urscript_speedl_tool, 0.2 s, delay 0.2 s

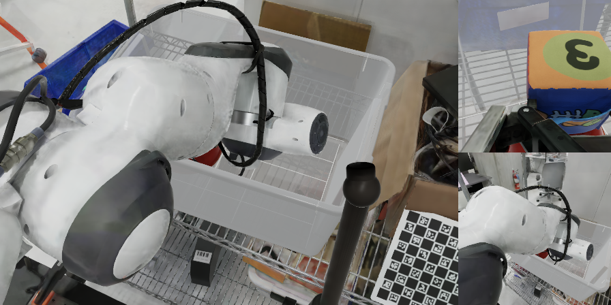R -81 768 677, -67 49 56, 64 -1 77, 68. Camera 907, 0 80 60, 100 0 0

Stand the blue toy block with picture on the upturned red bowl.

speedl(in_tool([0.000, 0.000, 0.000, 0.00, -0.01, -0.01]), a=5)
rq_move(174)
